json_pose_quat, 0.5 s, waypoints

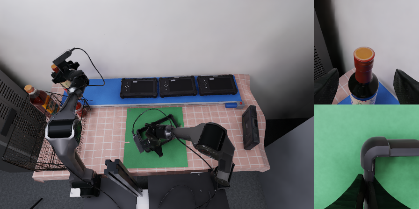R 159 -2 32, 1 1 -100, 91 41 1, 5. L 502 444 279, 61 70 -38, 75 -66 0, 64. Camera -140 -20 965, 51 -1 -86, -5 -100 -2
{"right": {"position": [0.159, -0.002, 0.032], "rotation": [0.002, 0.541, 0.841, 0.007], "gripper": 0.005}, "left": {"position": [0.502, 0.444, 0.279], "rotation": [0.229, -0.757, -0.344, -0.506], "gripper": 0.064}}

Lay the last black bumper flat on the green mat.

{"right": {"rotation": [-0.001, 0.545, 0.838, 0.005], "gripper": 0.000}, "left": {"position": [0.503, 0.449, 0.276], "rotation": [0.237, -0.756, -0.343, -0.504], "gripper": 0.065}}
